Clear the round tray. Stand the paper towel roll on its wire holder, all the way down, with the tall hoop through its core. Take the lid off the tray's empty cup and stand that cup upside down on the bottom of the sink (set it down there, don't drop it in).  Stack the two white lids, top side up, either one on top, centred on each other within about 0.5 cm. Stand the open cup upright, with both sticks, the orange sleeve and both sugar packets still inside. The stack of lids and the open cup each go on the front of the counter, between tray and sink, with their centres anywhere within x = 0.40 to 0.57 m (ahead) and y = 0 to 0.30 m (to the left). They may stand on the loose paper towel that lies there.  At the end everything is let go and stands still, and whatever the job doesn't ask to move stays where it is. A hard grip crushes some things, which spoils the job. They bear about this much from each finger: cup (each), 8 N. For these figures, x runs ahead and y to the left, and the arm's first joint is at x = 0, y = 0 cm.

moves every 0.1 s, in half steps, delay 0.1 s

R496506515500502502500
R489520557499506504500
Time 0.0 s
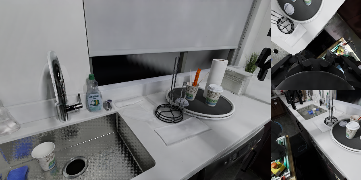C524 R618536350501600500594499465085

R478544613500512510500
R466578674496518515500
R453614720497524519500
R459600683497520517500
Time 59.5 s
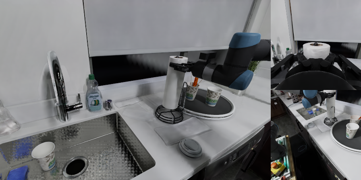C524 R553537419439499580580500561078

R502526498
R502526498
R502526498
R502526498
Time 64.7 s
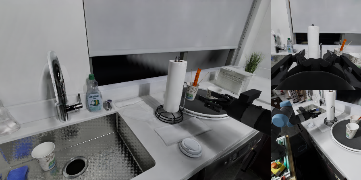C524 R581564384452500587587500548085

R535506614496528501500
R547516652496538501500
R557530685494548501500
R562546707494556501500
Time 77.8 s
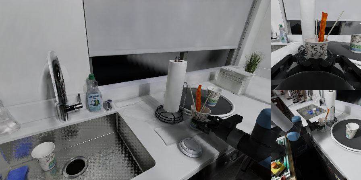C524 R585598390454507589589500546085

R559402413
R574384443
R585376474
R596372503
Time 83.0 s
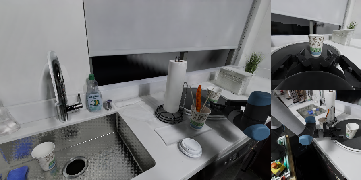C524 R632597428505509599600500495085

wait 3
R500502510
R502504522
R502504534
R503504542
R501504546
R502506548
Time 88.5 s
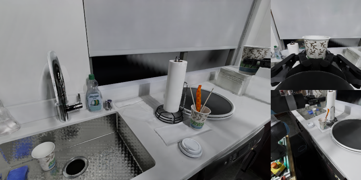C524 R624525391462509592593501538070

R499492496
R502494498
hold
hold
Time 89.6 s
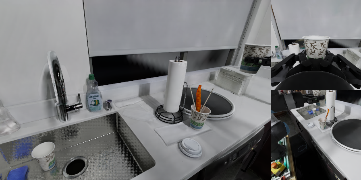C524 R622524390461509592592500539070

R348558498495456497500
R301574486493444497500
R262590468493434495500
R304574469493446497500
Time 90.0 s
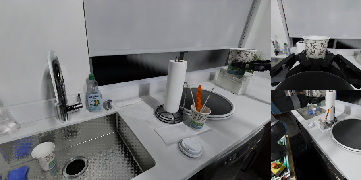C524 R604531390444511582583500556070

R283586448493440495500
R262596421493434495500
R307580432495446495500
R281594402495438495500
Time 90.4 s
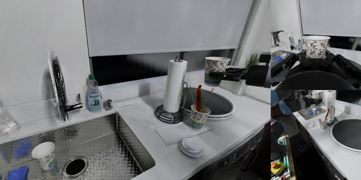C524 R577541384426514565566500575070

R266606372495434493500
R312586391495446495500
R297598359495440493500
R297604335497438492500
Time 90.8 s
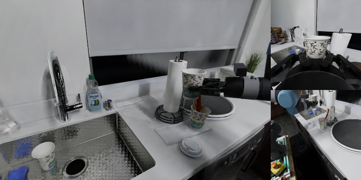C524 R555550373414517548548500588070

R340584362497452494500
R338592340497448494500
R351592332497450494500
R360592324497450494500
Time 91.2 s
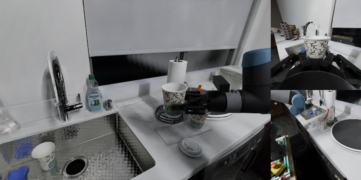C524 R534561355406520527528500596070

R380584335499454494500
R411566367499464494500
R442546408499476496500
R467528445500486498500
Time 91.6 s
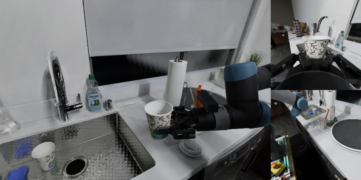C524 R519571335403522508508500600070

R483516470500492498500
R492510485
R497508492
R497506494
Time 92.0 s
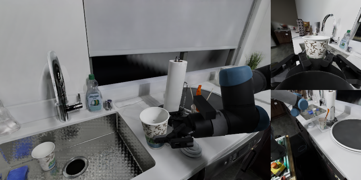C524 R517572332403523505505499600070

R499504496
hold
hold
hold
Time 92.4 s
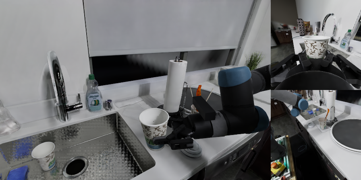C524 R516573331403523504504500600070

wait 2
R495500505
R478502514500498500500
R450506528500496500500
R416514542500492500500
R379524552500488498500
R343540558500484498500
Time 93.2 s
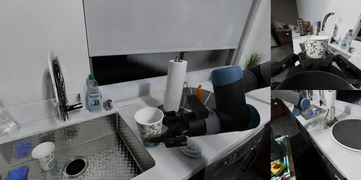C524 R510574335403523502502500600070

R309560558500480498500
R281582548500478498500
R256606532500476498500
R306590517500482498500
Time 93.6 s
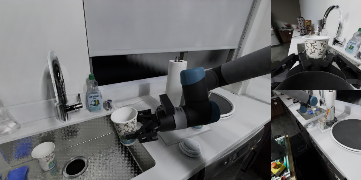C524 R490579341403524495495499600070

R297610497500480498500
R291630475500480498500
R275656452500478498500
R322630454500482498500
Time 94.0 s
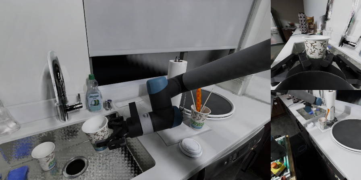C524 R462594342404525486485499599070

R323644434500482498500
R330654416500482498500
R334666399500480498500
R373634415500484498500
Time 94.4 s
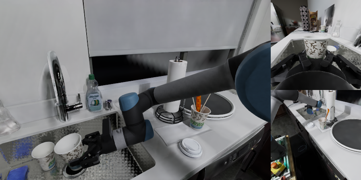C524 R440612334406525478477499597070

R386632409500486498500
R405622412500488498500
R417610416500488498500
R436590431500492498500
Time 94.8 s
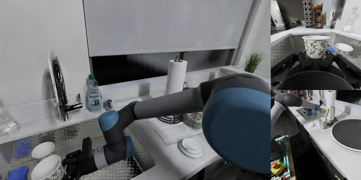C524 R428625324407526473472500596070

R458562452500494498500
R477538471
R489522484
R495512493
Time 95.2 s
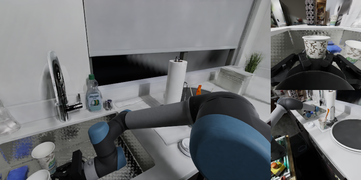C524 R421634317408526470469500595070

R497508496
R500506498
R500504498
hold
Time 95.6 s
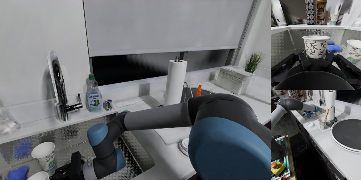C524 R421635317408527470469500595070

hold
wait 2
R500500502457512487500
R500500502417524473500
R500500500378534461500
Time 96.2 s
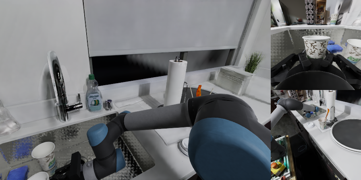C524 R421635317408526470471508595070

R502500500352542451500
R502500500339546447500
R502502500333546444500
R502502500329548443500
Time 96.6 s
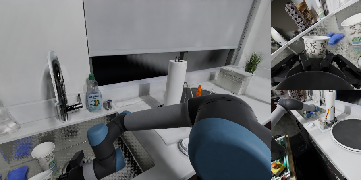C524 R421634317408526470490558581070

R502502500324550442500
R502502500320550440500
R502502500316552439500
R502502500311552438500
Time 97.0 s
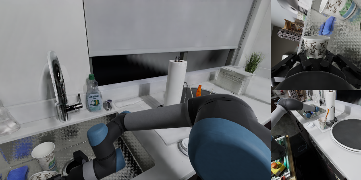C524 R421634317408526470520596521070

R502502500307554436500
R502502500303556435500
R502502500299556434500
R502502500294558432500
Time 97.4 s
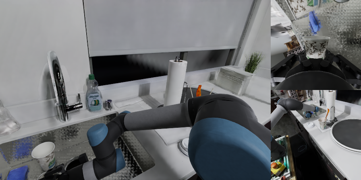C524 R421634317408526469536586463070

R502502500290558429500
R504514499326548441500
R504526499363538453500
R504528499401528465500
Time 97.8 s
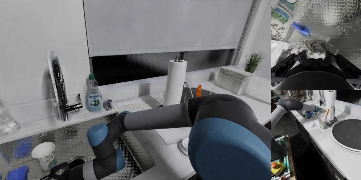C524 R421635317408526469538529412070

R502524502436518478500
R500518502466510489500
R500512502483504495500
R500510502494502499500
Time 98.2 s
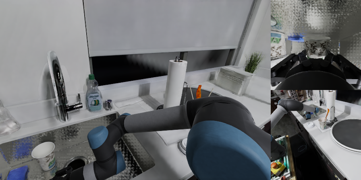C524 R421638317408526469532501405070

R500506502498500500515
R500504502500500500515
R500502502500500500515
R500500502500500500515
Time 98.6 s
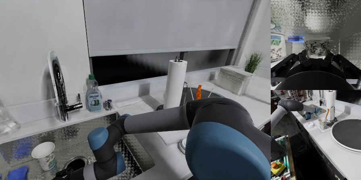C524 R421639317408526469532500405074

R500500502500500500506
hold
hold
hold
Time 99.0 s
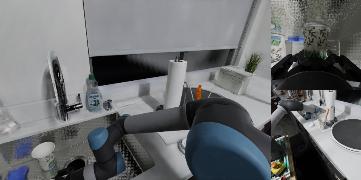C524 R421639317408526469532500405085

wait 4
R526464510
R552428518
R566386522
R573352523
R560330519
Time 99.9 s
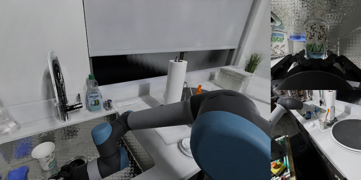C524 R427631319408526469532500405085

R542362511
R530354507
R521348503
R516332501
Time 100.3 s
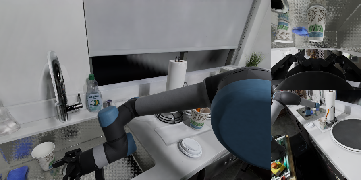C524 R431614321408526469532500405085

R512362500
R510400498
R506436499
R504460499
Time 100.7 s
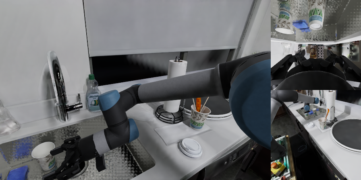C524 R433600321409526469532499405085

R502474500
R500480500
R500484500
R500490500
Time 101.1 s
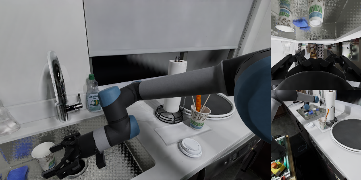C524 R433597321409526469532500405085

hold
hold
R500504500
R500506500
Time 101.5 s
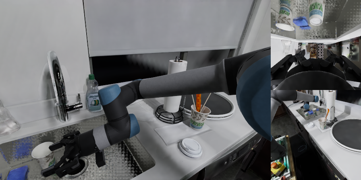C524 R433596321408526469532500405085

R500506500
R500506500
R500506500
R500506500
R500506500
R500506500
R500506500
R500504500
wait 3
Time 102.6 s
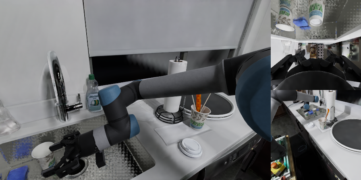C524 R433596321408526469532500405085

hold
hold
hold
hold
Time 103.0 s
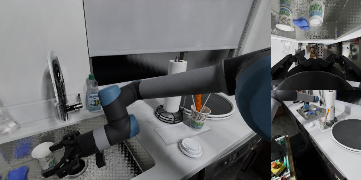C524 R433596321408526469532500405085

hold
hold
hold
hold
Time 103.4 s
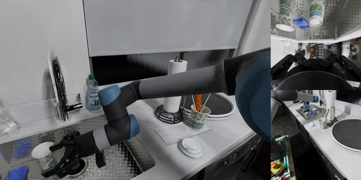C524 R433597321408526469532500405085

hold
hold
hold
hold
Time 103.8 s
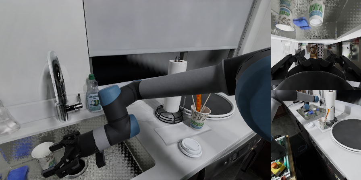C524 R433596321408526469532500405085

done
